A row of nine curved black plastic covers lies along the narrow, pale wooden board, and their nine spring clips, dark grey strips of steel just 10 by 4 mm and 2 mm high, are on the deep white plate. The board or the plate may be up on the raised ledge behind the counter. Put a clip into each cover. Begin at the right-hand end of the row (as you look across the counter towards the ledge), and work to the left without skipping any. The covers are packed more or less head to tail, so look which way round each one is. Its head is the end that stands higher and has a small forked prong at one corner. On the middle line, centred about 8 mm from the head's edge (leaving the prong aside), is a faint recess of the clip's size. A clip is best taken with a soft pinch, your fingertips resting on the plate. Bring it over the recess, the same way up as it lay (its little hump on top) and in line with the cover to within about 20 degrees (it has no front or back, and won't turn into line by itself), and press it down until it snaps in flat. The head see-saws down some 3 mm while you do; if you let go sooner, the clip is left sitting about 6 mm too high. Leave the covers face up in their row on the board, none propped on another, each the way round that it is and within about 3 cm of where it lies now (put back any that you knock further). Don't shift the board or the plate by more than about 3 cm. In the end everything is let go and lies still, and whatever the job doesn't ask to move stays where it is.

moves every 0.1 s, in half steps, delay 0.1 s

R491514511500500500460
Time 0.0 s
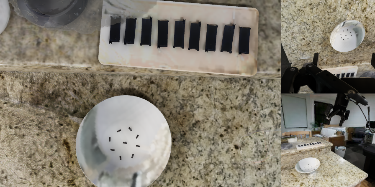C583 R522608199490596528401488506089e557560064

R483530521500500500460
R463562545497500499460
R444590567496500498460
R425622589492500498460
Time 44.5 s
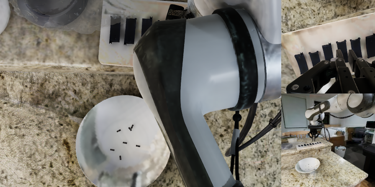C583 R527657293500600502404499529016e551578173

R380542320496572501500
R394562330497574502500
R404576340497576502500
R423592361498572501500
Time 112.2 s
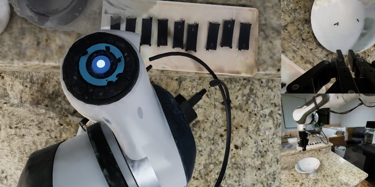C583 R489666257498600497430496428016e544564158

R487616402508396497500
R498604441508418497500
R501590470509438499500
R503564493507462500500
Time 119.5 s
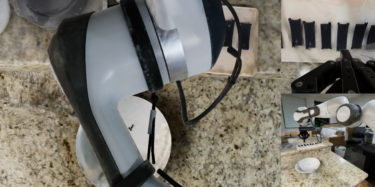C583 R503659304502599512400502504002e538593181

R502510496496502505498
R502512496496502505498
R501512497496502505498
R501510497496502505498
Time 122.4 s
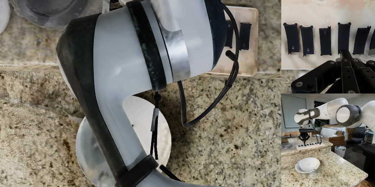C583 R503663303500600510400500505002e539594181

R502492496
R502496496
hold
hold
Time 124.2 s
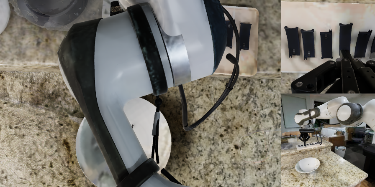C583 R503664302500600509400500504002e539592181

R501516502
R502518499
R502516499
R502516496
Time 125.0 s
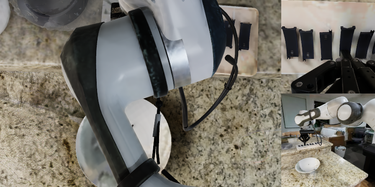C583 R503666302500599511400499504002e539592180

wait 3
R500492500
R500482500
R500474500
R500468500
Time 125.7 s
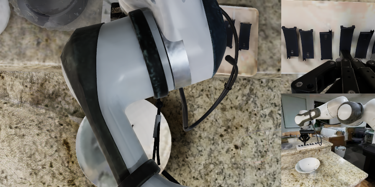C583 R503665302500599511400499504002e540591180

R501468497
R502472496494498499498
R502482492492498498498
R499488491489496498498
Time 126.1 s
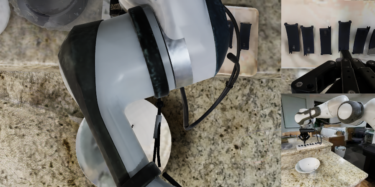C583 R503662303500599512400499504002e540591180

R496498491487496499498
R494506494487496499498
R493510500491496501498
R493510504494498502498
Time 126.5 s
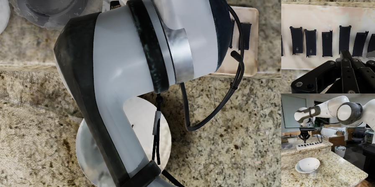C583 R504660301500600507400500502002e539592181

R493508504
R494504502
R494500502
R493500500
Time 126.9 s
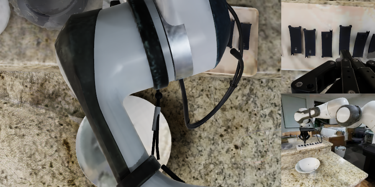C583 R503661301500600506400500501002e539594182

R495498503
R496494508
R496490508
R496488505
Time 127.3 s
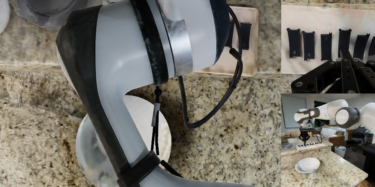C583 R503663300500600504400500501002e539597183

R497490502
R500494500
hold
R504502499
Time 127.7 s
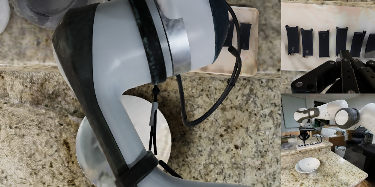C583 R502661301499600505400499501002e538598183

R504502499
R504502499
R504502499
hold
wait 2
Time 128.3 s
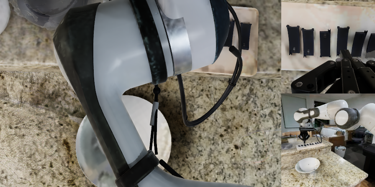C583 R503661301499600505400499501002e538598183

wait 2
R502504499
R503508498502502499498
R503508498
R503506498
hold
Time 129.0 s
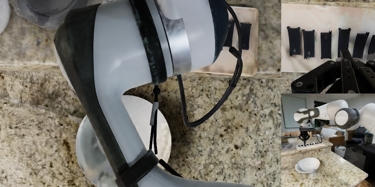C583 R503663301500600504400500501002e538598183

R499496503
R499494503
R501494504
R501494502
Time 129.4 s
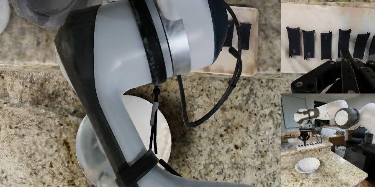C583 R503663301500600504400500501002e538598183

R502496499
R502498496
hold
hold
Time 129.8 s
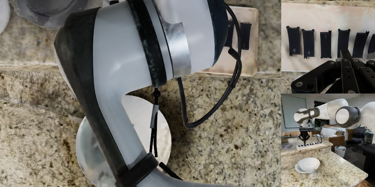C583 R503662301500600506400500502002e538596182

hold
hold
hold
hold
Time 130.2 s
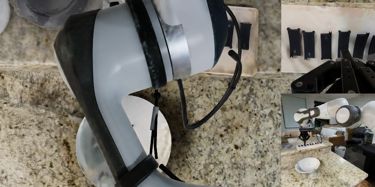C583 R503662301500600505400500502002e539595182

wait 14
R501502504
R499506503
R499508503
R499510503
R499512503
R499514503
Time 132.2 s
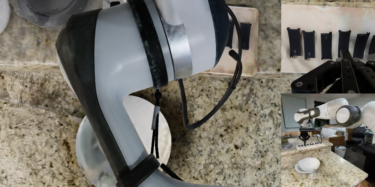C583 R503663301500600505400500502002e539595182

R499512503
R501508502
R501506502
R501504502
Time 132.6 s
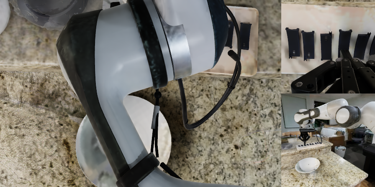C583 R503664301500600505400500502002e539595182

R500504500
R500504500
R500504500
hold
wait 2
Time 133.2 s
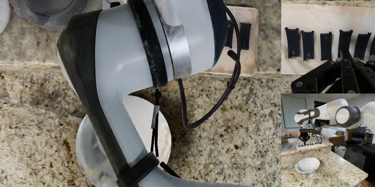C583 R503664301500600505400500502002e539596182

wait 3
R502504499
R501506497
R501510497
R501512497
R502512496
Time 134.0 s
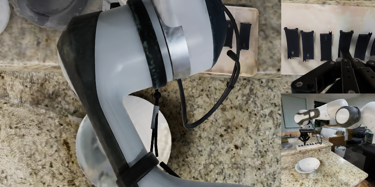C583 R503665301500600506400500502002e539596182

R504512495
R503512493
R505514489
R500500500500500500498
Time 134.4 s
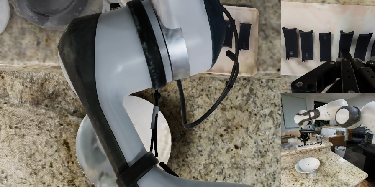C583 R503666302500600506400500502002e539596182

R500500500
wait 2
R500498500
R500494500
R500492500500500500514
R500492500500500500506
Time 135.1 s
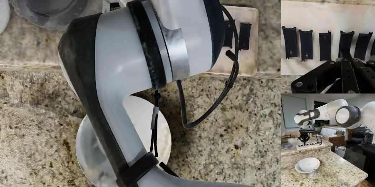C583 R503666302500600507400500502002e539595182

R498474489500498500515
R497458481500498500506
R491434441499488498509
R490418400496478498500
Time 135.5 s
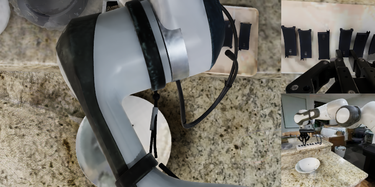C583 R502665302499600507400499502018e539595182

R485424346495464496500
R486438304492454496500
R491490277491446494500
R502556250487442492500
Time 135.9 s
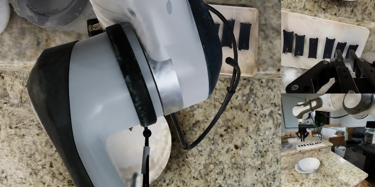C583 R496652292497600509401498487018e540580173

R516648257481440489500
R529722268474440486500
R536752311475446488500
R533722371484452494500
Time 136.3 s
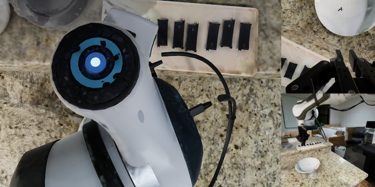C583 R491660264499600505411501454018e543563157

R528652430493464497500
R520602469498474501500
R515560490501486502500
R512538499501492502500
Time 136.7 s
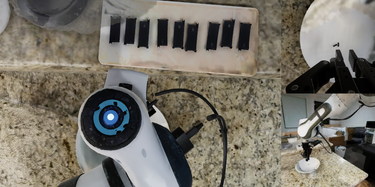C583 R494687251501600499422500438018e543565159

R509524503
R509518503
R509516503
R508518502
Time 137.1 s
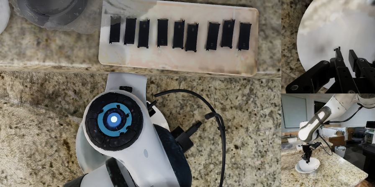C583 R494691251501600499424500436018e543566161

R509518503
R509516503
R509514503
R509512503
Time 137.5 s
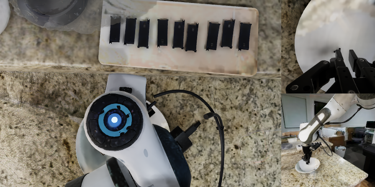C583 R494693251501600499424500435018e543567162

R509512503
R511510502
R512508504
R512504504
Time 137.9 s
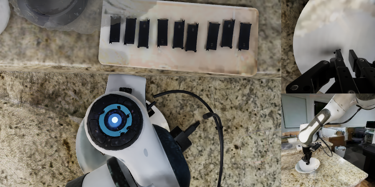C583 R494695251500600499424500435018e543568162

R512502504
R512502504
R512502504
R511502502
R508502502
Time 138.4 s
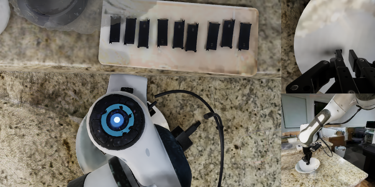C583 R494695251500600499424500435018e543568163

R504500499
hold
hold
hold
R497500499500502500483
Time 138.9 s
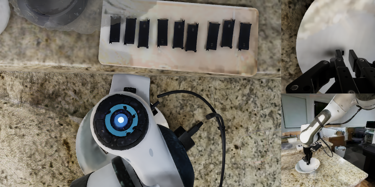C583 R495696251500600499423500436018e543568163

R496504501500502500483
R496508501500502500486
R496514501
R496518501
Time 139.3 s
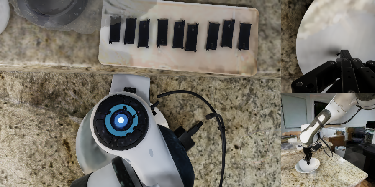C583 R495696251500600499423500436001e543568163

R496522501
R496520501
R495518503
R495516503
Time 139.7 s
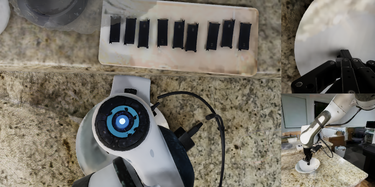C583 R495697251500600499423499436002e543568163

R495516503
R495516503
R495516503
R500500500500500500498
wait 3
R495502496
R493506493
R488506489
R483506485
R478506481
R474506476
R479506476
